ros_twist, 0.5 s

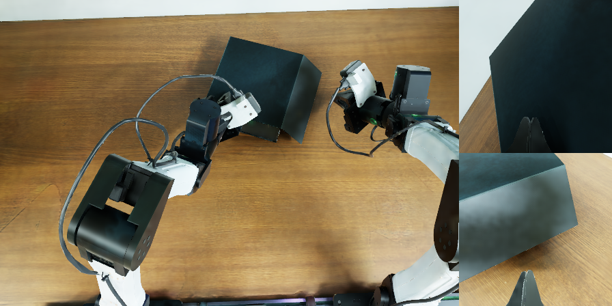R 443 -197 102, 61 50 -61, 64 -77 1, 0. L 458 48 98, 85 -33 -42, -53 -56 -64, 0. Camera 6 54 924, 36 -1 -93, -4 -100 0

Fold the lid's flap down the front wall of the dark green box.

right_twist: {linear: {x: 0.037, y: 0.086, z: -0.077}, angular: {x: 0.00, y: 0.01, z: -0.02}}
right_gripper: {position: 0.000}
left_twist: {linear: {x: 0.000, y: 0.000, z: 0.003}, angular: {x: 0.00, y: 0.00, z: 0.00}}
left_gripper: {position: 0.000}
